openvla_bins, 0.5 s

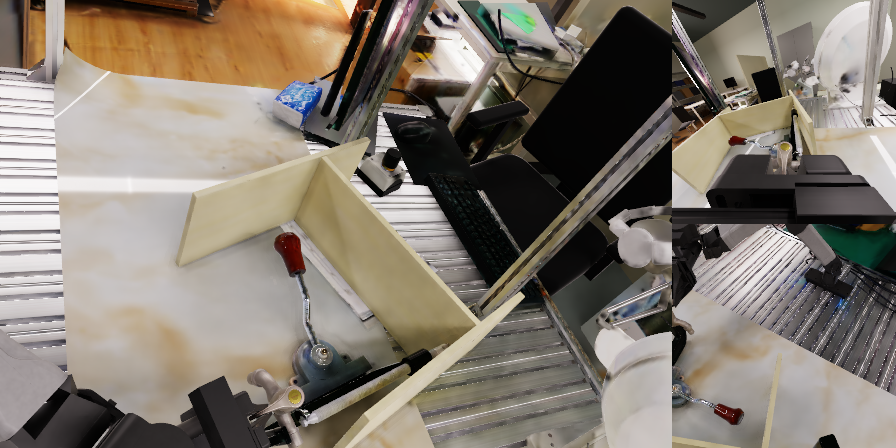R -86 214 637, 70 -20 69, 46 86 -21, 6. Camera 765, 34 -65 -68

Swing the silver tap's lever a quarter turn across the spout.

127 128 129 129 127 129 0
